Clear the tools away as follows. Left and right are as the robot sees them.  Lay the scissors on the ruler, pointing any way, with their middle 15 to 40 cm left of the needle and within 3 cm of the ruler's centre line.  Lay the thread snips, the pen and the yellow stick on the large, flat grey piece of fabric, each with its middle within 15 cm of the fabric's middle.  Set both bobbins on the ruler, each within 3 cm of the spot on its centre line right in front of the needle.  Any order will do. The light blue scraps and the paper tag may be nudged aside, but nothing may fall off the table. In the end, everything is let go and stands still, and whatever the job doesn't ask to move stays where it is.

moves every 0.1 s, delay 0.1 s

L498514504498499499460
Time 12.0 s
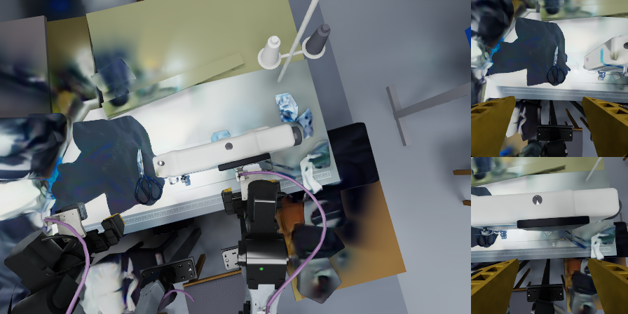C585 R509666244491588546598499520093 L406666220488588545596499528093

L496529508495499498460
L495536510494498498460
L494539512494497498473
L494539514495497499482
L495540514495497499495
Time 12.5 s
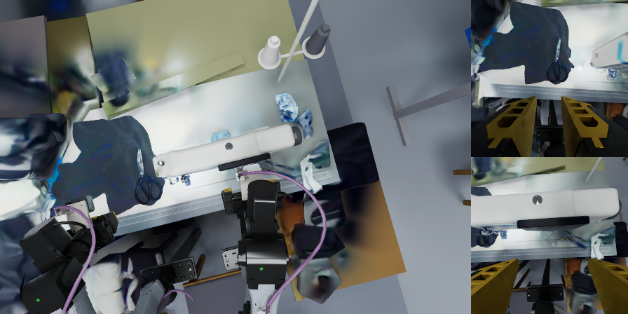C585 R509666244491588546598499520093 L405679222490592537596498529027

L495542514495496499500
L495543513495496499500
L495542512496496499500
L496542511496496499500
L497543510496496499500
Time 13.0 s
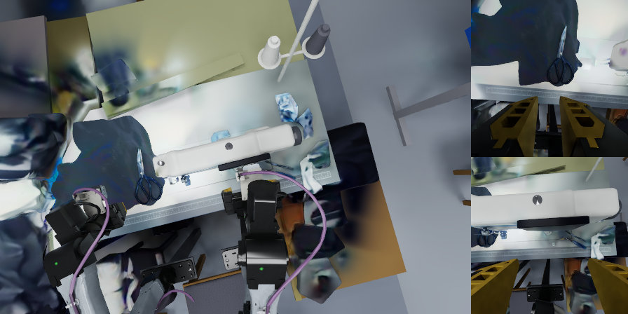C585 R509666244491588546598499520093 L403696225492595529595498532027

L498543510496496499500
L499544508496496500500
L499543506496496500500
L499541505496497500500
L499530504497497500500
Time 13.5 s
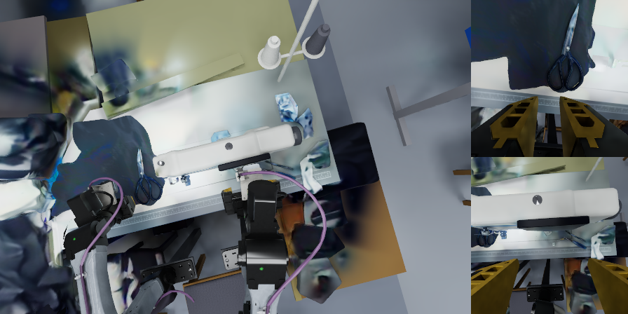C585 R509666244491588546598499520093 L403713227492597522593499536027

L499525503498497500500
L501522502
L502522500498498500500
L503522499497498500500
L502518499497498500500
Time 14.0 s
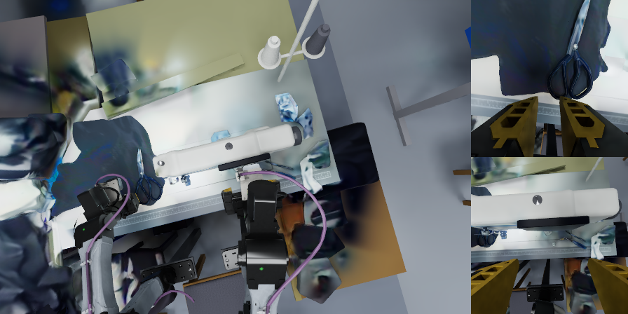C585 R509666244491588546598499520093 L403721228492597521593500537027

L502516498497498500500
L502515497497498499500
L503515497497499499500
L503515496496499499500
L504514496496499499500
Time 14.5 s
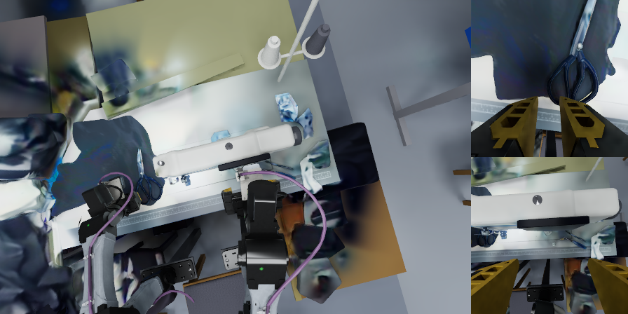C585 R509666244491588546598499520093 L402725229491597521592500538027

L504511496497499499500
L504509495497499499500
L504507495497499499500
L504506494497499499500
L504506494497499499500
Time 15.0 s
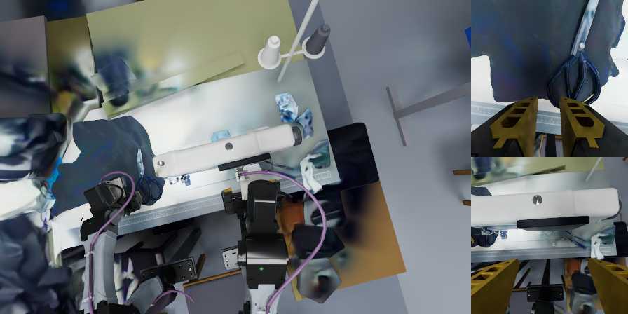C585 R509666244491588546598499520093 L402726230491597521592500538027

L504506494497499499500
L503505495497499499500
L502504496
L501503497
L501502497
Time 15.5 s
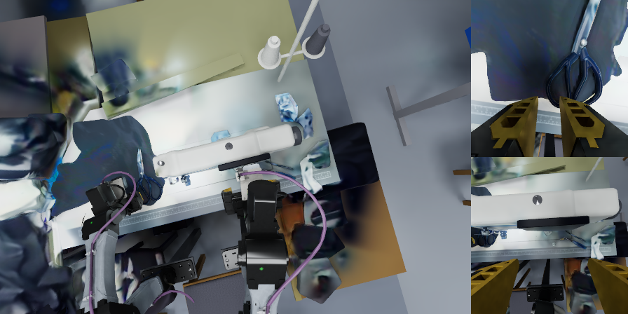C585 R509666244491588546598499520093 L403728229491598519592500539027

L501501497
L501500498
L501500498
hold
L500507499
L499512499
L499513500
L498511503
L496508507503501501500
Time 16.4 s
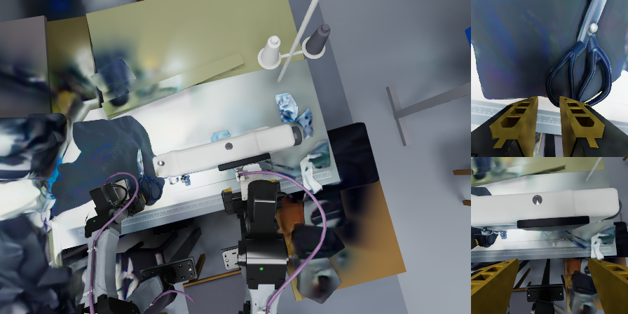C585 R509666244491588546598499520093 L404732226493599515592501539027

L496507507504501502500
L496508507503501502500
L496508506503501501500
L496508507503501501500
L496506507503501501500
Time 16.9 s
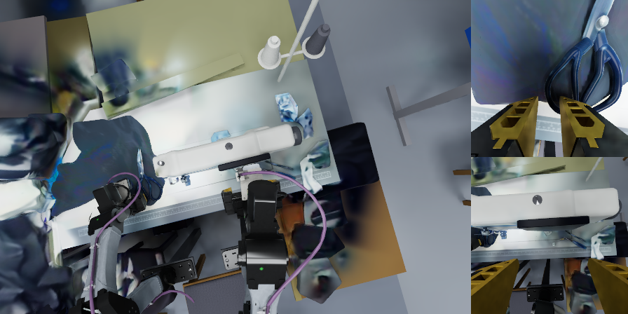C585 R509666244491588546598499520093 L404736226493599515592501539027

L496502507503501501500
L496500507504501501500
L497499506503501501500
L497499505503501501500
L497498505503501501500
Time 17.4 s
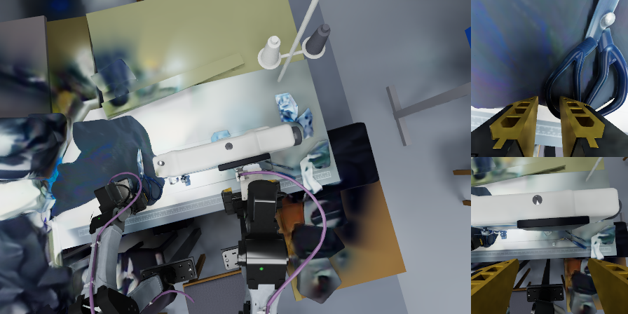C585 R509666244491588546598499520093 L404737227493599516592501539027

L497498504
L498499503
L499499502
hold
hold
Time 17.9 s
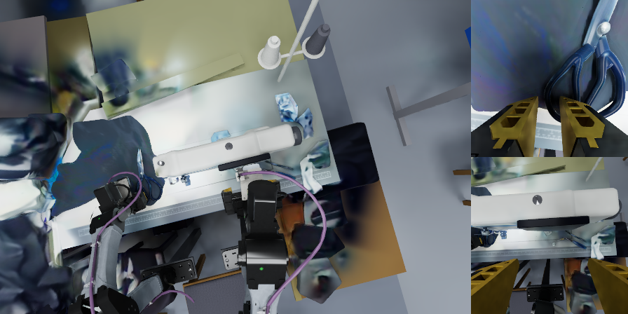C585 R509666244491588546598499520093 L403737228492598518592501539027

L500499500500500500473
L500499500500500500473
L501499500500500500490
L501500499500499500490
L501499499500499500490
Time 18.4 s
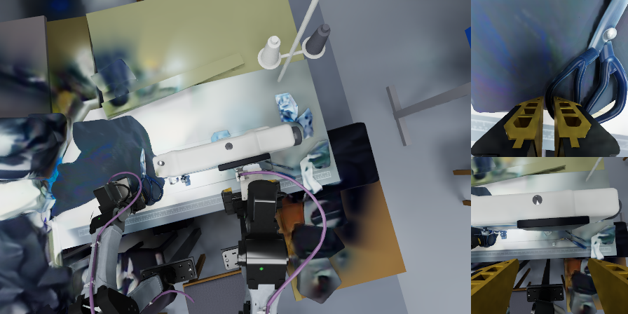C585 R509666244491588546598499520093 L403737228491598518592501538010

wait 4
L501482498
L502465498500497500490
L502457493501489500490
L501452492503482501490
L501461489504476502490
L501472484502474501490
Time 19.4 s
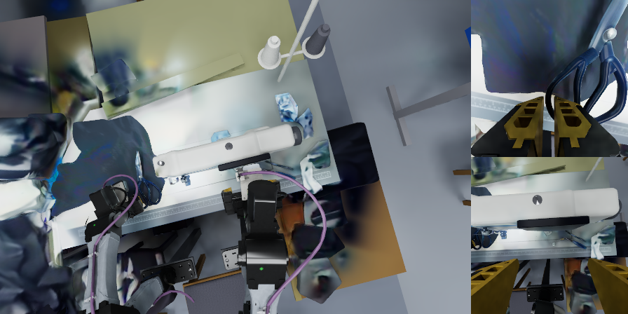C585 R509666244491588546598499520093 L404727224490598516587501550010

L501482482501472501490
L500489479501471500490
L500493476500471500490
L500495474500470500490
L499495475501470501490
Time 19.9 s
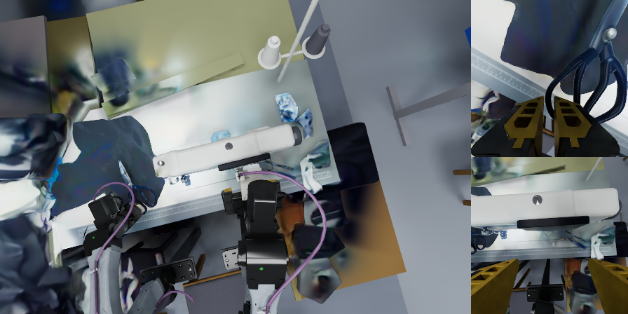C585 R509666244491588546598499520093 L405724215486598512566501575010

L498495475501470502490
L498495475501470502490
L497496475501470502490
L497497476501471502490
L497497476500472502490
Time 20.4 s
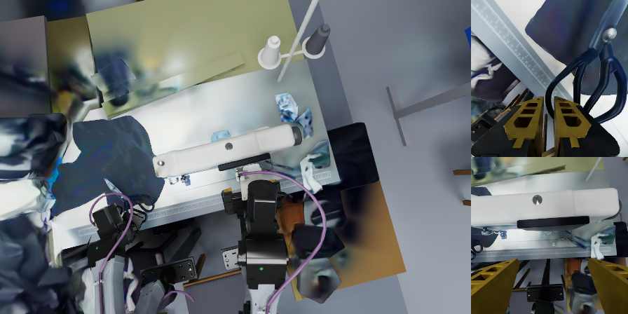C585 R509666244491588546598499520093 L406725206483598507537500593010

L497497478500474502490
L497497479500476502490
L497498479500478502490
L497498480500479502490
L498498481499480503490
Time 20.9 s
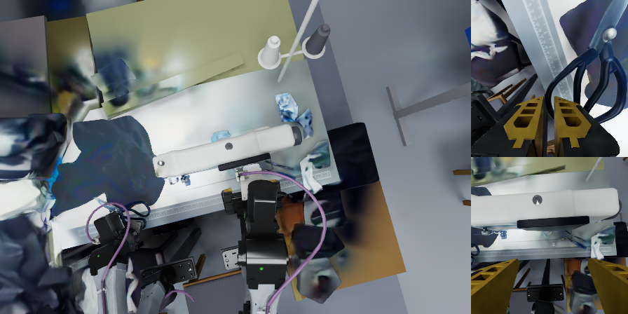C585 R509666244491588546598499520093 L407725199482598502511500599010

L498498482499481503490
L498498482499483503490
L498498482499484502490
L498503484499486502490
L498508486498488502490
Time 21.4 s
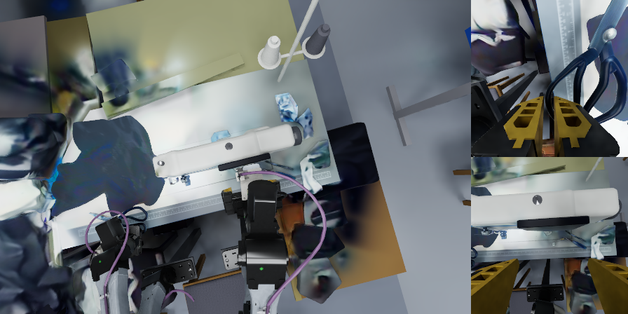C585 R509666244491588546598499520093 L408727194482598499492500600010

L498513490498492503490
L495513496500494503490
L493508501501496504490
L491507505502497504490
L491507505502498504490
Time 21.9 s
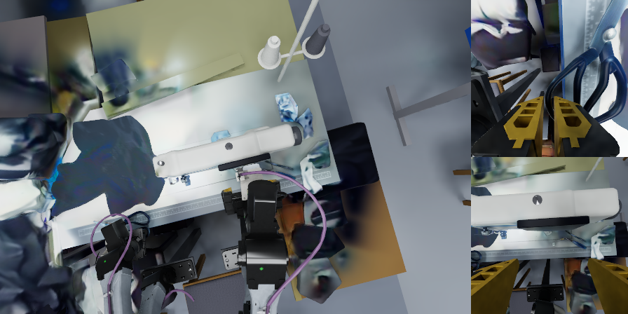C585 R509666244491588546598499520093 L409732190483599496486502599010

L492509504501498504490
L493506502500498504490
L492505503500498504490
L492506504500499504490
L493508503500499503490
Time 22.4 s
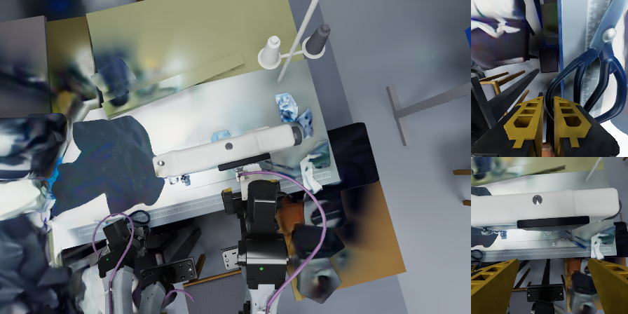C585 R509666244491588546598499520093 L409735190483598496485501599010

L494508502500499503490
L493504503500499503514
L493501503501499503512
L493499503500499503510
L494499501499499503500
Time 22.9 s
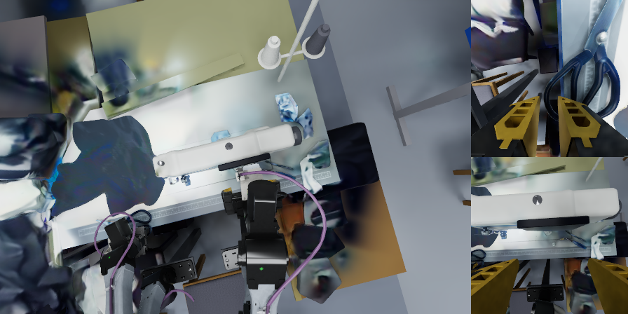C585 R509666244492588546598499520093 L408737191482598497485500599022

L495499500499499503500
L495500500
L496500500
L497500500
hold
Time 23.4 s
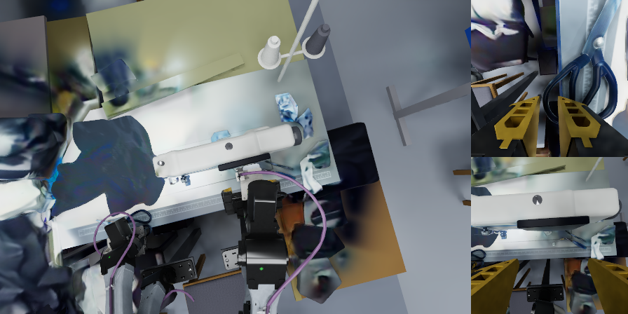C585 R509666244492588546598499520093 L407737191480598496485501599022

hold
hold
hold
hold
R508508501499496499460 L500485501
R516515501497493498460 L500471501
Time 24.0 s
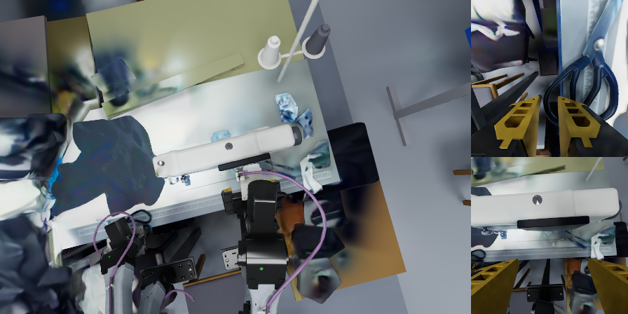C585 R509666244491589546598499520074 L407737191480598496484501599022

R520521502496490497460 L499457502501502500500
R519520503497487497478 L498450500501503501500
R512516505498487499488 L501459494498504500500
R511515505499487499500 L499462491497508502500
R512516505499486499500 L496461491496513504500
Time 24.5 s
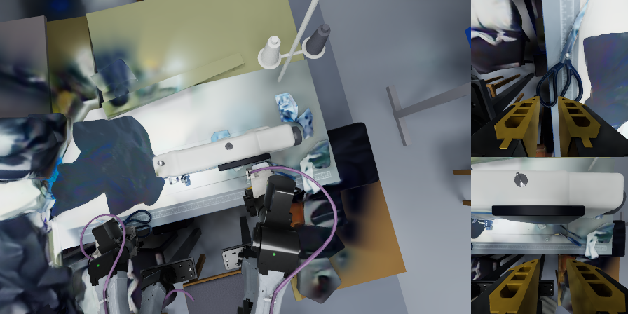C585 R518673244492592539596497528033 L405722194476597501485496599022

R512516504499487500500 L493460494498514505500
R514518504499487500500 L490456497499517507500
R515520504499486500500 L490456497499518508500
R511517503500487500500 L492463497499517506500
R513519503500486501500 L491462498499518507500
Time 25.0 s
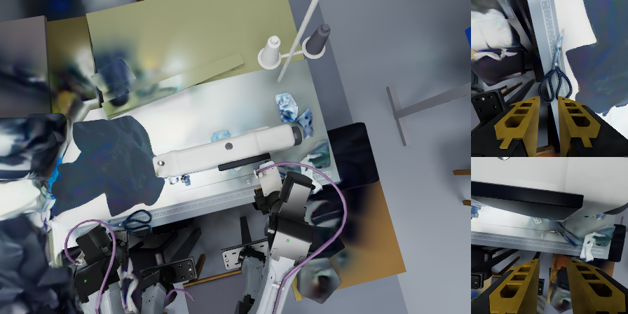C585 R525680243490593534592496538033 L400707196468595507501493600022

R514520503500485501500 L490460498499519508500
R512517503500488501500 L493465499500516507500
R512520502500487501500 L492461500501517508500
R513522501500485502500 L491459500501518508500
R511518501500488502500 L493466500501515507500
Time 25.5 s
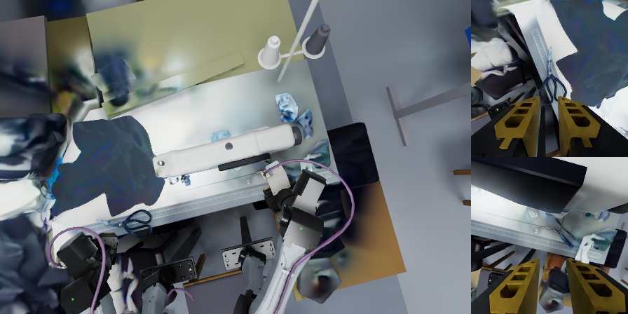C585 R532687243487594531587496550033 L395694197462591513517493598022

R512522501500486502500 L493463502501517507500
R513525501501484502500 L494462504501519507500
R510520500501487503500 L495467504502516506500
R511526501500486503500 L495465507503517506500
R510529503500483503500 L495466507502519505500
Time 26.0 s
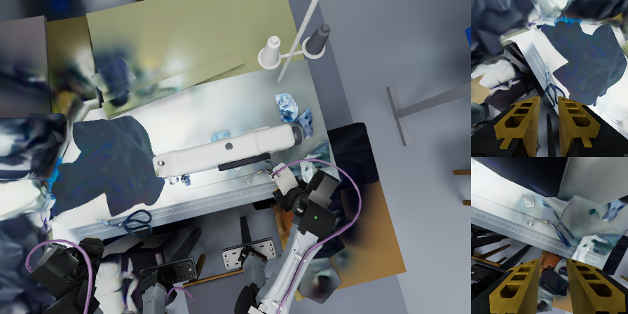C585 R539696243483595527580497560033 L390682197455587521531494595022

R507525502500486503500 L497470507502516504500
R507530503500485504500 L496468509503518505500
R506533505501483504500 L497468509502519505500
R505531505501485504500 L496470509502517505500
R505535506500484504500 L497467510503518506500
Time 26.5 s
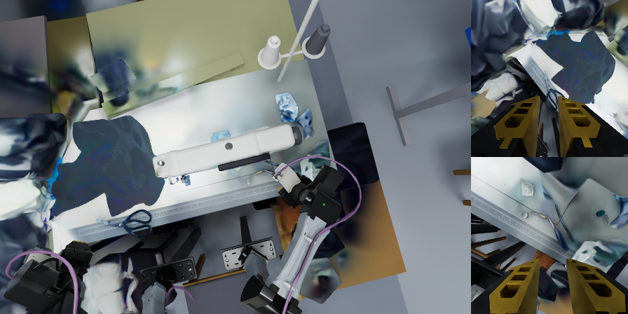C585 R544708245479595522569499573033 L385669199452583528544495590022

R505536507501482503500 L497467510503519506500
R504536507501483504500 L497467510503519506500
R503541508500482504500 L497466511504519506500
R503542509501482504500 L498467511504519506500
R502542510501482504500 L498468511504518506500
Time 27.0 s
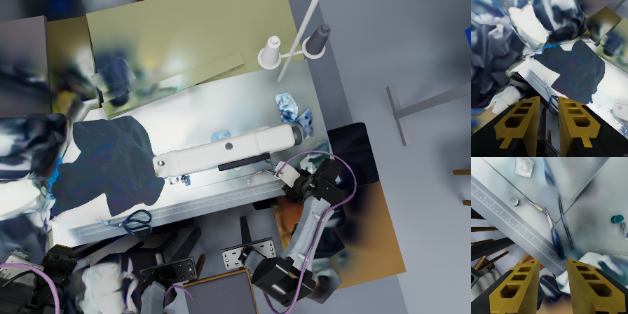C585 R548722248475595516553500585033 L381658200451579537556497583022

R499530506501486504500 L502476510503516505500
R497516503501491504500 L502476510503516505500
R495505500501495504500 L502475509503516504500
R493502498500497504500 L499472510504515505500
R493502497500498505500 L502477510504514505500
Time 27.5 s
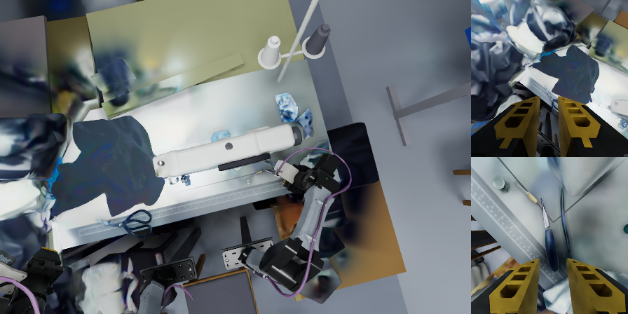C585 R549729251473595515544498590033 L378650202451575543565499576022

R492502497499498505500 L504481509504513504500
R493502496499499505500 L505483508504512503500
R494502496498500504500 L503482508504511503500
R495502495498500503500 L504483508504511503500
R496501495498500502500 L504484508503511503500
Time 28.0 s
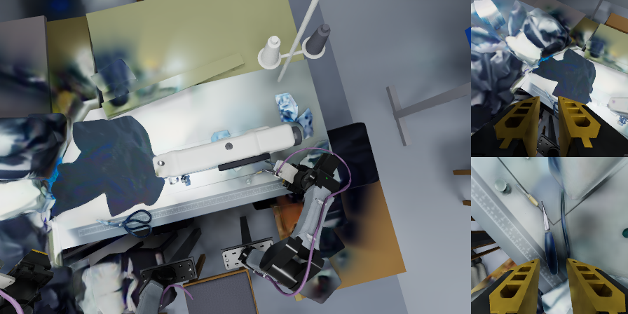C585 R548730251471594515542498591033 L377645203452574548570500571022

R497501495498500502500 L504484508503511503500
R497501495 L504484508504510504500
R498501496 L505487507504509503500
R499501497 L506490506504508502500
L506490506504507502500
